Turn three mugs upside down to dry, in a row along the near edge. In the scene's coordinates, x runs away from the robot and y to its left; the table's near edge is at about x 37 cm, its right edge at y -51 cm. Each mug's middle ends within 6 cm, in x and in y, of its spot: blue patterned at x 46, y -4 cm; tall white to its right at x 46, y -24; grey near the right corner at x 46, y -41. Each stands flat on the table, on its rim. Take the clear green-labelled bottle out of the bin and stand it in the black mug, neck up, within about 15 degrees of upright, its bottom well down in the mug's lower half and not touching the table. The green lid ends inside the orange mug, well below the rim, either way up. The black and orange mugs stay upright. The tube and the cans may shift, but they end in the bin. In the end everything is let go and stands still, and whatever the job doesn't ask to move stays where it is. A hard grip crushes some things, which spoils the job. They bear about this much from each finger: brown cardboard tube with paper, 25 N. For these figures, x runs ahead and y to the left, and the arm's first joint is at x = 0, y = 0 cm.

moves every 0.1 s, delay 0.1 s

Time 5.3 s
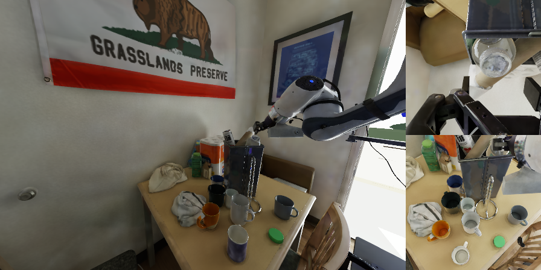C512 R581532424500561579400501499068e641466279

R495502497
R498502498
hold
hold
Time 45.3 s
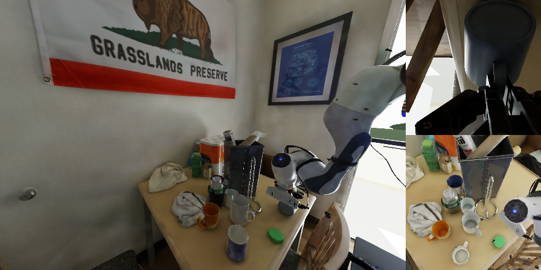C512 R626619407549580535440501580012e629475320

R517479514488506520490
R523479521487506523490
R525481525488506524490
R526485528489506525490
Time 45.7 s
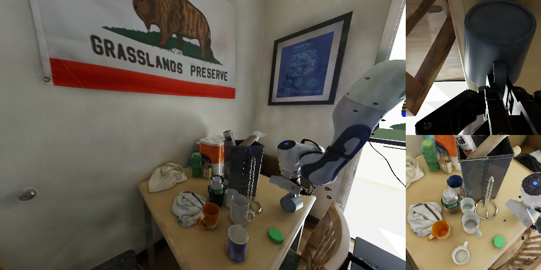C512 R633615410535592518448503585012e636473320

R526489532490506524490
R528493536491506524490
R530496539491506523490
R533502540491507523490
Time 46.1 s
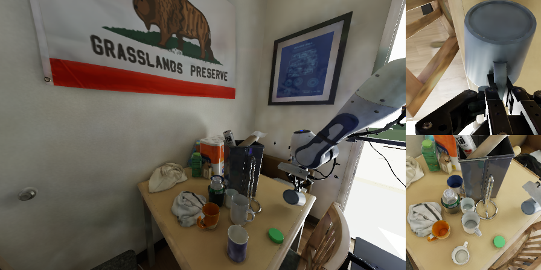C512 R642612416511599505454501589012e643473323

R535506542490507523490
R524507535493505516490
R524510536493505516490
R524512536492506518490
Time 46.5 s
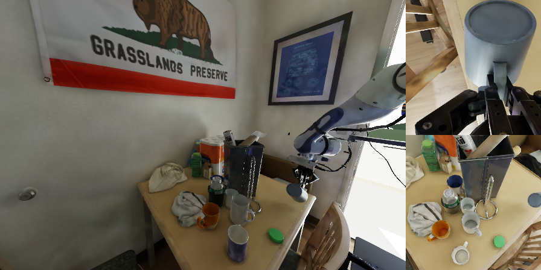C512 R652612423491600496461500592012e648477331

R527514538491507522490
R534516541491508524490
R537520542492508525490
R535522541492508526490
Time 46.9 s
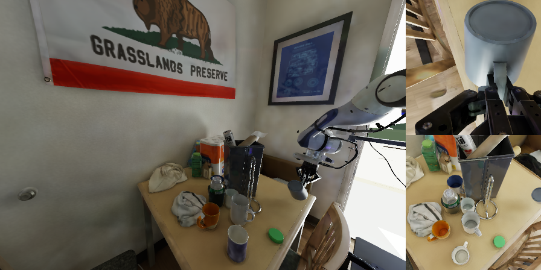C512 R660615429469594489468501595012e655485341

R530525539492508526490
R526527537493508527490
R522529533493509527490
R519529530494508526490
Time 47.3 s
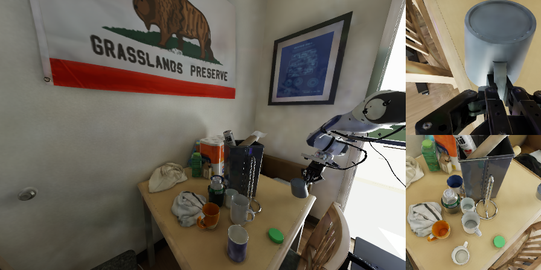C512 R668620436445582486475500597012e667499351

R514524524496506520490
R511522520497506518490
R506518516497505516490
R504515514497505515490
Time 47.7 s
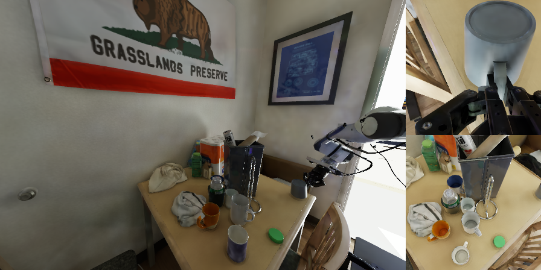C512 R671626439432572486480500598012e676511357

R504514512497505513490
R505511510498504510490
R504510508498503508490
R504509507498503507490
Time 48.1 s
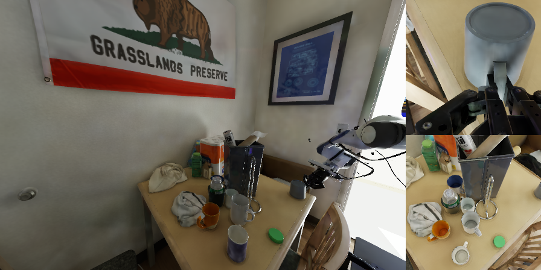C512 R672630441424564487483500599012e680520359

R503510506498503508490
R503511506498504508490
R504510505498504506490
R504509504498503505490
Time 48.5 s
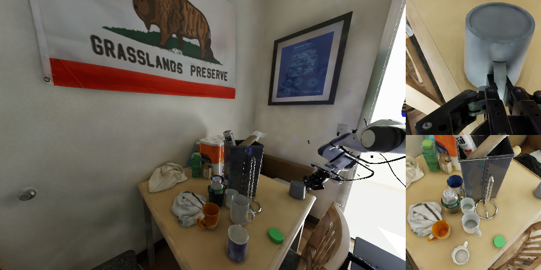C512 R672631442421560488484499599012e683524359

R504508504499503503490
R504507504499502502490
R504507504499502502490
R504507504499502502490
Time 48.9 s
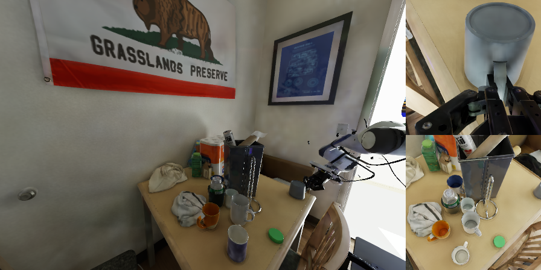C512 R672631442420559488484499599012e684525360

R504506503498502502490
R503506503498502501490
R502505502
R501503502
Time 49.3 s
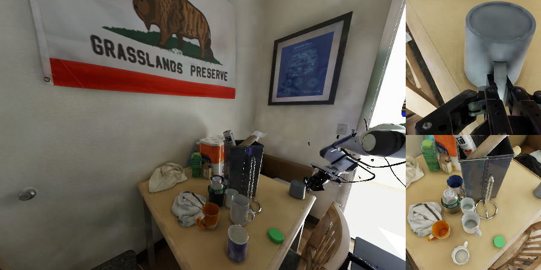C512 R673633442418556488486500599012e685528360

hold
hold
hold
hold
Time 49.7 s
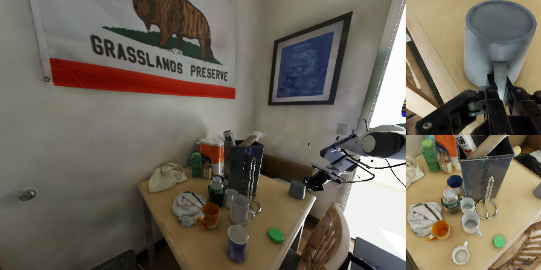C512 R673633443418557489486500599012e685529360

hold
R505493500500500497540
R510485500501500495540
R511473497501499494540
R511462492501498492540
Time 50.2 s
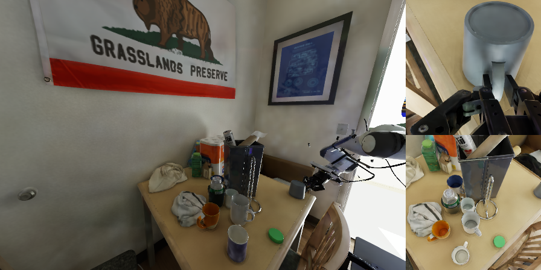C512 R674631444419557489487499599032e685527359

R504455482500497492540
R496452473499495493540
R483452463498494495536
R473454455498493496526
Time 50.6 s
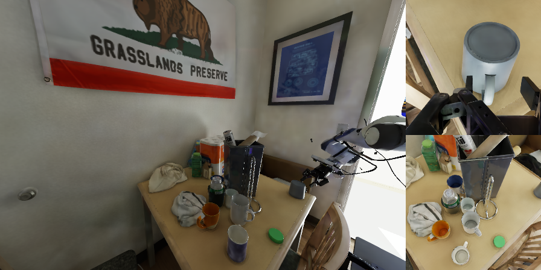C512 R675620444422561489484498599066e683519357

R466462451498492498517
R464469448498492499507
R464475448499492499500
R476484457500494499500
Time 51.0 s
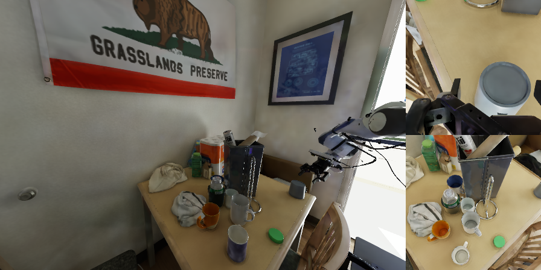C512 R663608435423561481477501597087e677505353

R476487459501494499500
R474489459502494499500
R470490457502493500500
R476492464502494499500
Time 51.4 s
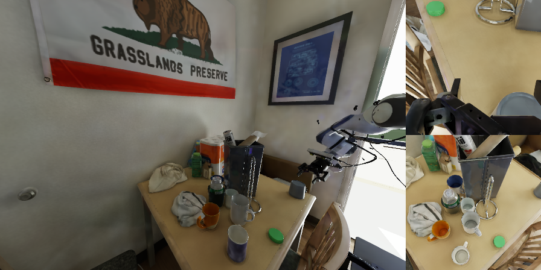C512 R655605427423559477472502596087e673498349

R473494464502494499500
R471495463502494499500
R467496459502494499500
R474497465503495499500
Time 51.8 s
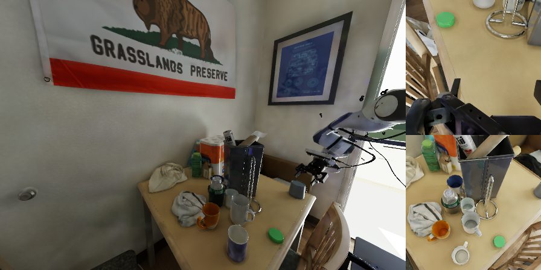C512 R646603419423557472467502594087e670493347

R473498463503495499500
R472498462503495500500
R468499459503494500500
R473500465503495500500
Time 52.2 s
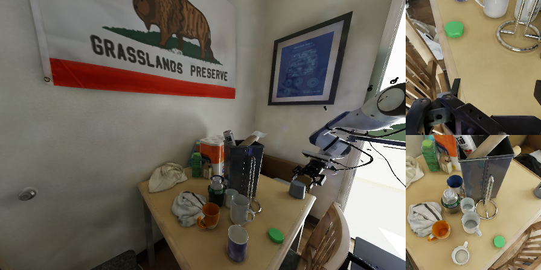C512 R637603412424556467462503593087e666489344

R471501465503495500500
R469502465503495500500
R466502462503495501500
R473501469503496501500
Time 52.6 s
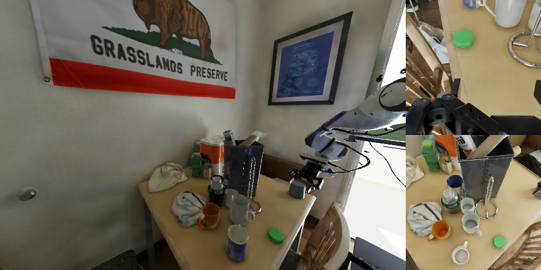C512 R629604405425555463457503590087e663487342

R472504468503496501500
R472506467503496501500
R468509464503496501500
R475507470504497501500
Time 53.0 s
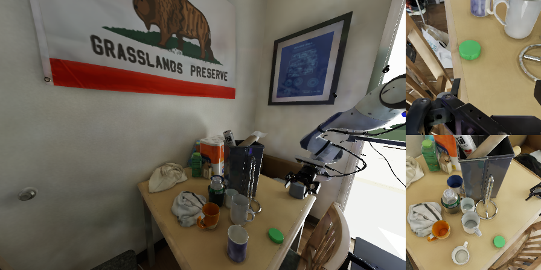C512 R618607396426553458452503588087e660485341

R475509470504496501500
R474511470503496501500
R471514467503495501500
R478512473503497501500
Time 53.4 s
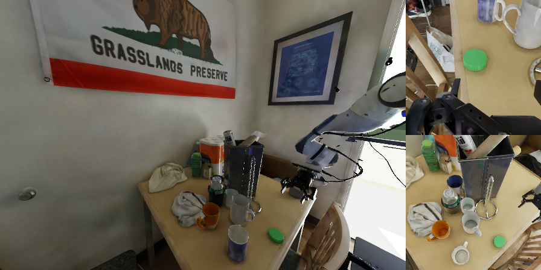C512 R609610389428552455448503586087e657485341

R477516473503496501500
R477519473503496501500
R475523471502496502500
R478522475502496502500
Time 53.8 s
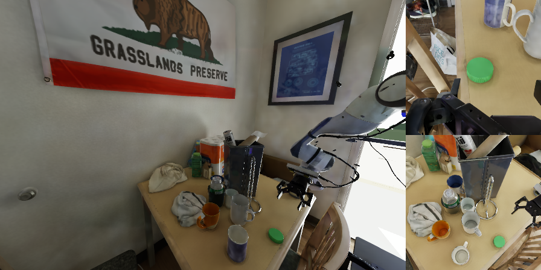C512 R602614383429551451445502583087e654485342

R481522477502496502500
R485521481502497501500
R487519484502497501500
R489517485502498501500
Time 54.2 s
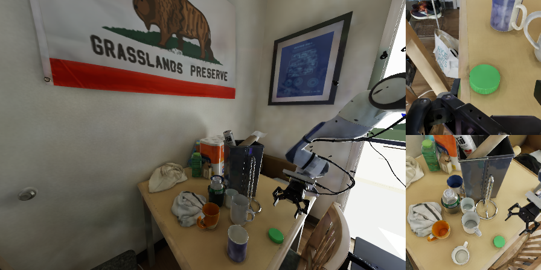C512 R596619378431550448442502581087e652487344

R491514487503498501500
R493512488503499501500
R494511489503499501500
R495510490
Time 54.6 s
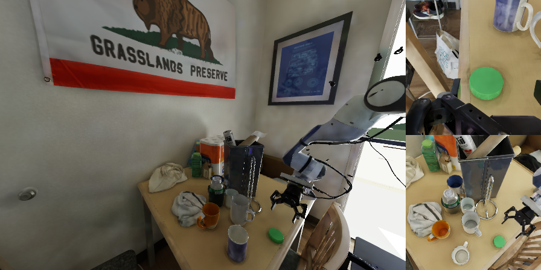C512 R592623375431549447440502580087e651489346

R496510490502499501500
R496510490
R497509491
R498507493503499500500
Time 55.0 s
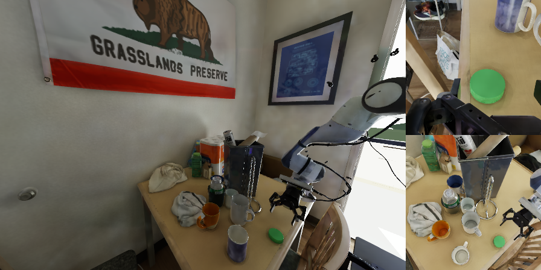C512 R591624374431549446439502579087e650490347

R500505494503499500500
R501504495503499500500
R502503495503500500500
R502503496503500500500
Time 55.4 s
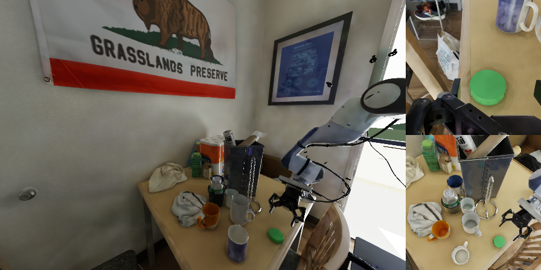C512 R590625373432549446439502579087e650490347

R502503495
R501501495
R501499497
R501498499
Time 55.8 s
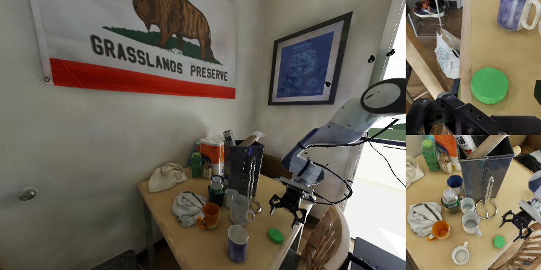C512 R591626372431550447439501579087e650490347

R501497500
R501496500
R501497500
R500498500
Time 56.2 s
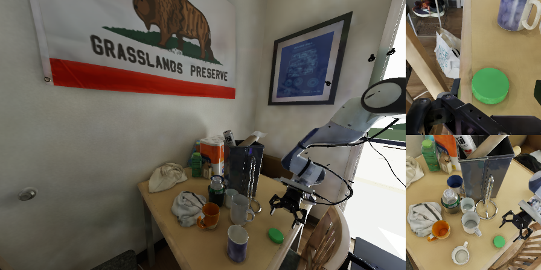C512 R591626372432550447439500579087e650490347

hold
hold
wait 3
R494511496
R489519492
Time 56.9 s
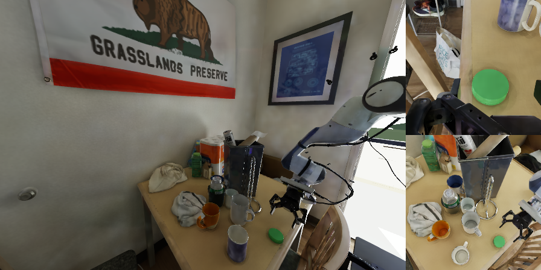C512 R590626372432550447439500579087e649490346

R486525489
R484527488
R488522492
R489519494
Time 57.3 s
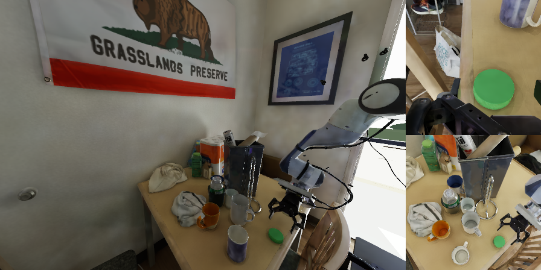C512 R587631369432551447439501579087e648491348

R491516497
R491515498
R491514498
R490514498
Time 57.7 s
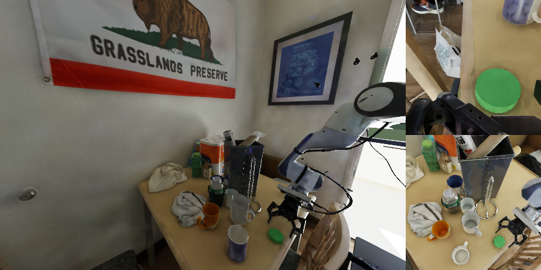C512 R586634367432551447439501580087e647493349

R490513498
R490513498
R491512499
R492510500
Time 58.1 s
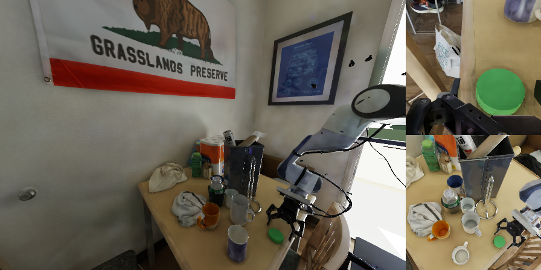C512 R584636366432551447439502579087e646494350

R494508502
R494506503
R495505503
R495505503
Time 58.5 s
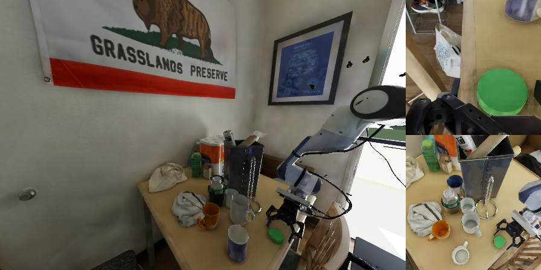C512 R584637365432551447439501579087e646495351

R495505503
R495505503
R496504503
R498503503
R500501502
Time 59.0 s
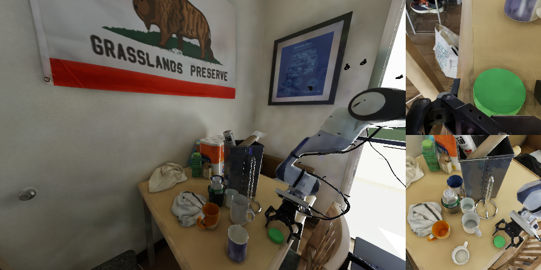C512 R583638366432551447439501579087e646497352

hold
R501498500
R501497500
R501498499
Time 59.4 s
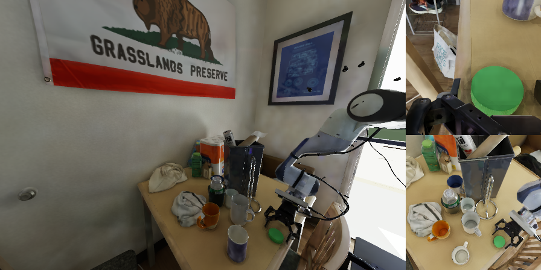C512 R583639367431550447439500579087e646498353

R501498498
R501498498
R501498498
R501498498
R501498498
R501498498500499500460
R501498498500499500460
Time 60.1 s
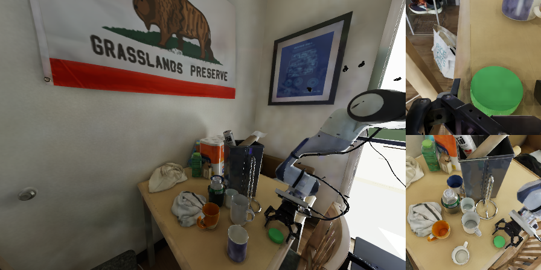C512 R583639367431550447439500579086e646498353

R501498498500499500460
R501498498500499500460
R501498498500499500460
R501498498500499500460
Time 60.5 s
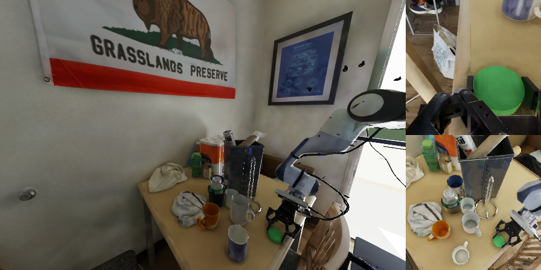C512 R583639367431550447439500579059e646497353

R501498499500499500460
R501498499500500500460
hold
hold
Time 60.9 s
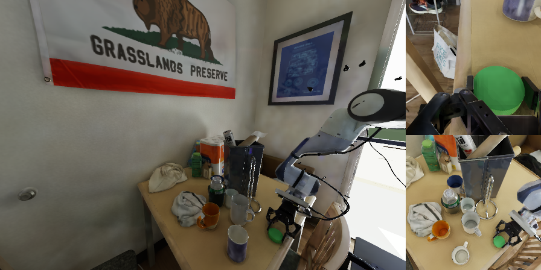C512 R583639366432550447439500579059e646497353

hold
hold
R501493502503500496490
R502487503507500491490
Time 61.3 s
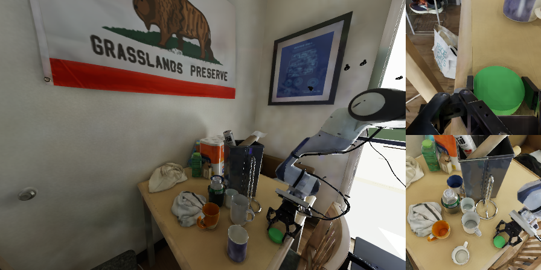C512 R583638366432550447439500579059e646496352

R504483506511500485490
R505482508515500480490
R507483510517500476490
R510484512518501474490
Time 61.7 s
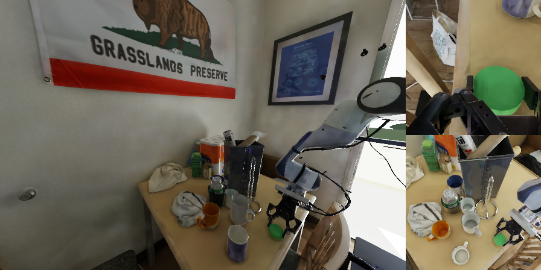C512 R584635369438562452438498579059e644489345

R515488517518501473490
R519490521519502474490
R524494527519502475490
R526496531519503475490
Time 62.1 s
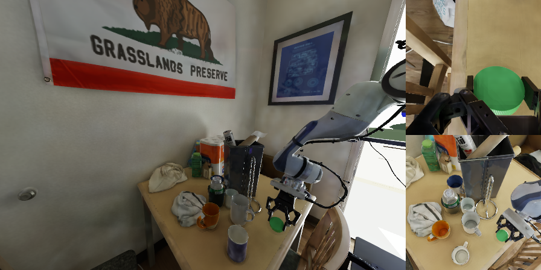C512 R588631374459585467437499577059e638479332

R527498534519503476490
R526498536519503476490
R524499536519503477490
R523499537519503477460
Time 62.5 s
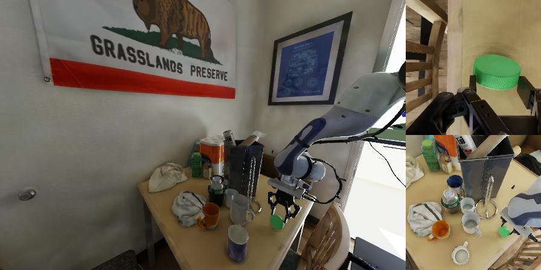C512 R597630384481597484437501578044e635476326

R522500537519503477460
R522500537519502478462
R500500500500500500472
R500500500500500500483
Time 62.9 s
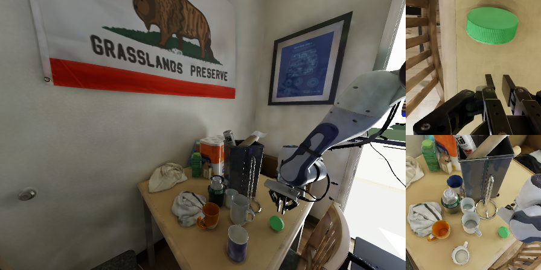C512 R604629392502600499437503578007e631476324

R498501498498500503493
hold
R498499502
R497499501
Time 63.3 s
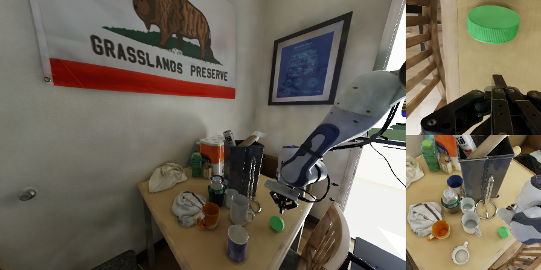C512 R604630391501600497438503578000e631476324

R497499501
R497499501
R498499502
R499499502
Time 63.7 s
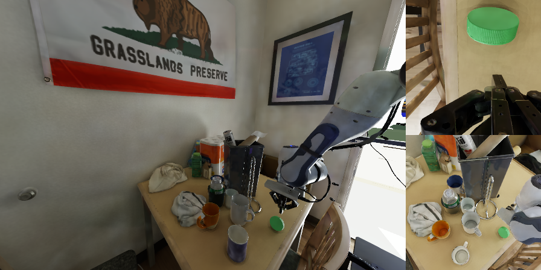C512 R604629391500600497437502578000e631476324

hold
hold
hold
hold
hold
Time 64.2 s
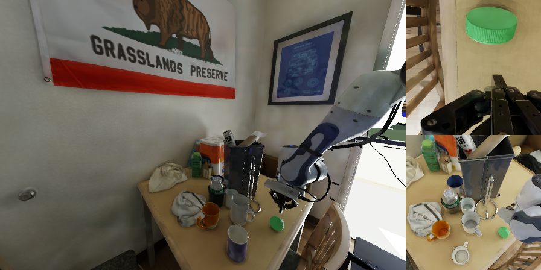C512 R604629391500600497437502578000e632476324

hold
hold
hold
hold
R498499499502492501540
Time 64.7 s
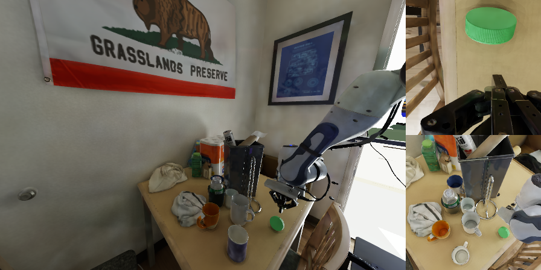C512 R604629391500600497437502578000e632476324

R497498498504484503540
R496496497505478505540
R497494496507475506540
R499492495508473507532
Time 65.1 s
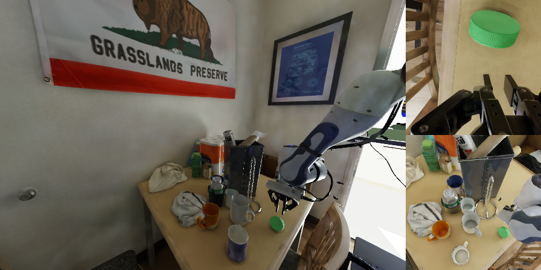C512 R602629391497600498424499565032e633475324

R500491494508473507523
R500490494508473508513
R500490494507473508500
R500491494507473508500
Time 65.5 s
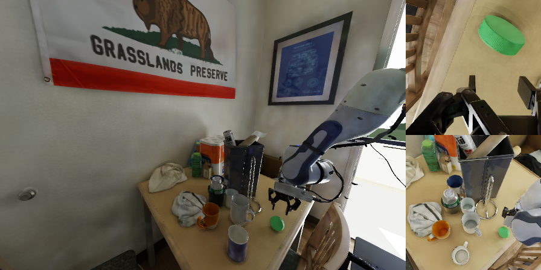C512 R600627390490599500411491545055e636474323

R500492494507473507500
R500494494507473507500
R500496494506473507500
R500498494505473507500
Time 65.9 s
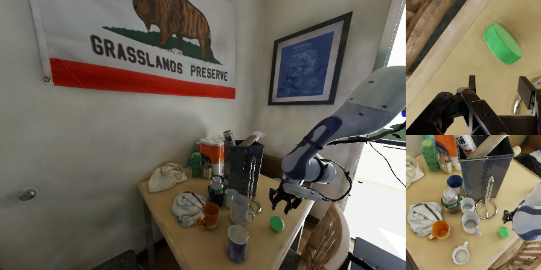C512 R598625388479598499403480515055e640473322

R500499493504473507500
R500500491502472507500
R499500491501472507500
R497500493500473508500
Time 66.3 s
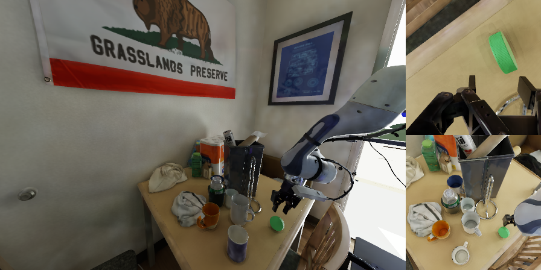C512 R598625385473596494405472487055e642473322

R496500494500473508500
R495501495499473508500
R495503495498473507500
R494508496498476506500
